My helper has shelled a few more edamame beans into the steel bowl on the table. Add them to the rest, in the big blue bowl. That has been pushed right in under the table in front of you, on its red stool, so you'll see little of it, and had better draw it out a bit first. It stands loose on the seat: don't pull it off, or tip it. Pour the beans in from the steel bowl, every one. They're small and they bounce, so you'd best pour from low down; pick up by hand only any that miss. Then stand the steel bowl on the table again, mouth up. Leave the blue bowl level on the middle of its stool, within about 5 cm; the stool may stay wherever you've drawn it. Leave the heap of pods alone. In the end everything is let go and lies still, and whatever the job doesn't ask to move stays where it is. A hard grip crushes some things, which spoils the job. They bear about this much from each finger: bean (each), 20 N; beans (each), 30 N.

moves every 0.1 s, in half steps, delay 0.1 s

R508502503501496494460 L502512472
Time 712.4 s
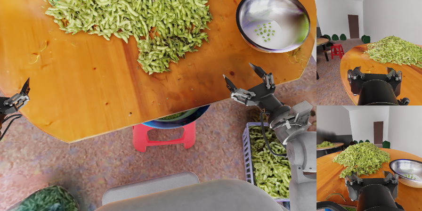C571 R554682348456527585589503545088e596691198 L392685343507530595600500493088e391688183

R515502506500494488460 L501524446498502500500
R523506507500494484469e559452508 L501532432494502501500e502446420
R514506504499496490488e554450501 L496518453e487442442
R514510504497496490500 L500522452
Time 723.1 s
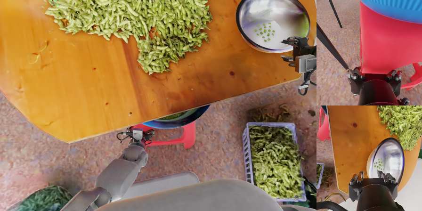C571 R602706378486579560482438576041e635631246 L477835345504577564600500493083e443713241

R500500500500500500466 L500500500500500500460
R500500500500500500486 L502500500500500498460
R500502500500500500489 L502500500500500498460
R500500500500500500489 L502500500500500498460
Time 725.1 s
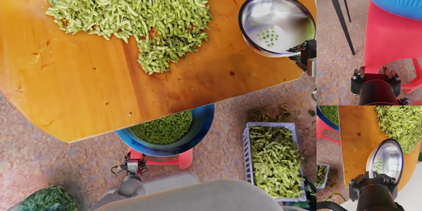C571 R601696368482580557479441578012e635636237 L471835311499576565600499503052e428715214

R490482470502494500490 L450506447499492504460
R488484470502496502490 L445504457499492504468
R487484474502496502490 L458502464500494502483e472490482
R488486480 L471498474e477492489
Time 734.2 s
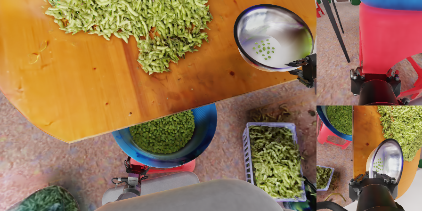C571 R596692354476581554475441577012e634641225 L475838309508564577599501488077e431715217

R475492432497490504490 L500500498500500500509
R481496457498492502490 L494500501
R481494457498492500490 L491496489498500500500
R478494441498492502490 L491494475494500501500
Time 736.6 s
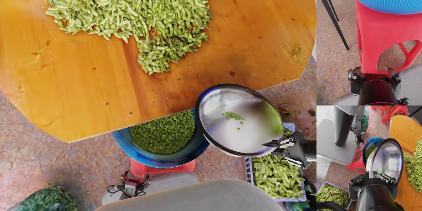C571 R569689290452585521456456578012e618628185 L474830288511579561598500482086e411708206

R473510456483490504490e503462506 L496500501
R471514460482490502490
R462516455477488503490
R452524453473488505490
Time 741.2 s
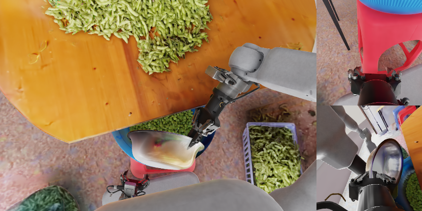C571 R518705292447545428456558569012e609614297 L474830288511579561599500483086e411708206

R538492457534498515490e580506383
R538484459534500515490e583534358
R542484459535500513490
R539476461537502513490
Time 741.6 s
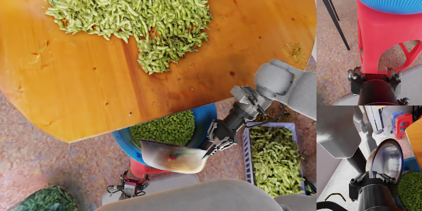C571 R529704283442558443451532581012e628620268 L474830288511579561599500483086e411708206

R537470464539502511490
R534464472539504509490
R544464475540504505490
R553468477538504499490
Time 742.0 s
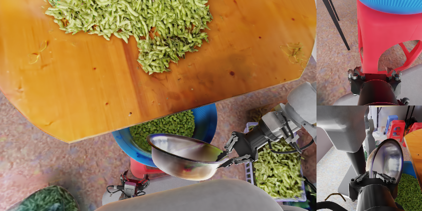C571 R538698277437567462452505587012e633642230 L474830288511579561599500483086e411708206

R555466483537506497490
R553466499537504495490
R551466511535504493490e468464409
R548470531532506490490e476472438
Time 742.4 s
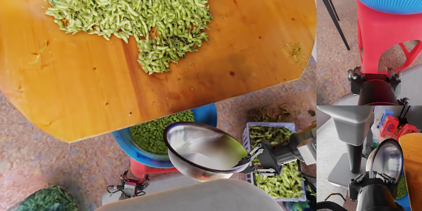C571 R550691275438577484454481587012e629636204 L474830288511579561599500483086e411708206

R547474542530508490490
R543480554528506489490
R542484562526506489490e495478489
R525490540517504494490e497456494
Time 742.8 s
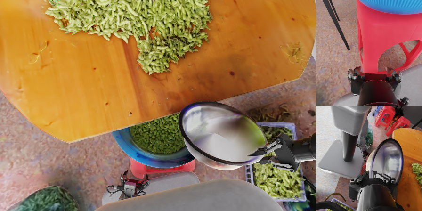C571 R560687284444583503456467583012e625634196 L474830288511579561599500483086e411708206

R526494536513506494490
R531494553517506492490
R523492543513504496490e503474506
R522494545511504495490e505470511
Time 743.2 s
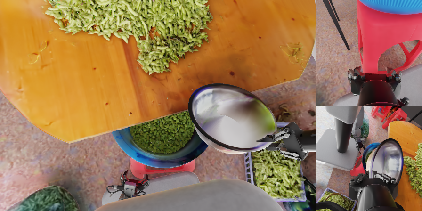C571 R565685293448584514457460581012e625629195 L474830288511579561599500483086e411708206

R531500555513506492490
R532498563515508494490
R528500562515508494490
R530504566513508494490
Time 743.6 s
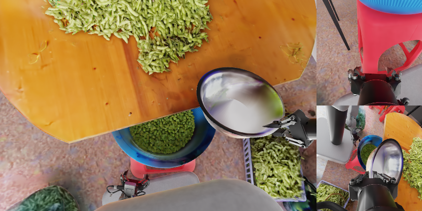C571 R571685304453585524458455579012e626627198 L474830288511579561599500483086e411708206

R529504568513506494490
R518502545508504497490
R518504545508506497490
R524508560511508495490
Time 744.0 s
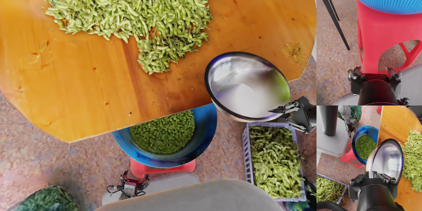C571 R577686315458585532459451577012e629628204 L474830288511579561599500483086e411708206

R527510570511508495490
R516506545506504497490
R516506545506504497490
R522510561511506495490
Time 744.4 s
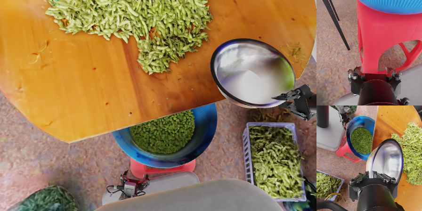C571 R581688325462584538460448576012e631628209 L474830288511579561599500483086e411708206

R527512570511508495490e511512538
R519508543506506499490e507512523
R516506546506506499490
R522510561508508497490
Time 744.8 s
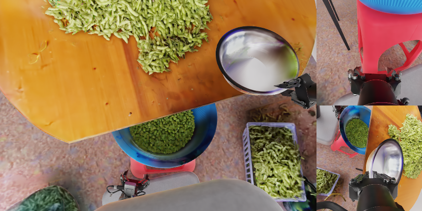C571 R585690337467583545462445574012e633629215 L474830288511579561599500483086e411708206

R525512570510508497490
R517508543506506497490
R516510545506506497490
R520514561508506497490
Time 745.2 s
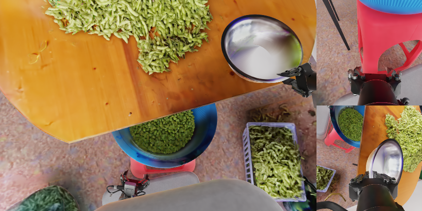C571 R589693347471581550464442573012e634629222 L474830288511579561599500483086e411708206

R524516566508508497490
R519510543506506499490
R512520528504504499490
R511530526
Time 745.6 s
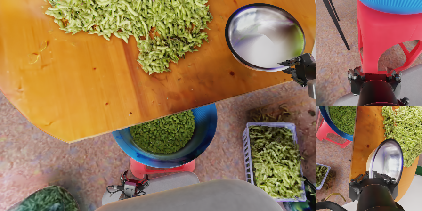C571 R593695358474579556466439571012e635629228 L474830288511579561599500483086e411708206

R507530521502502498490
R508522519
R506518515502502500490
R504516513
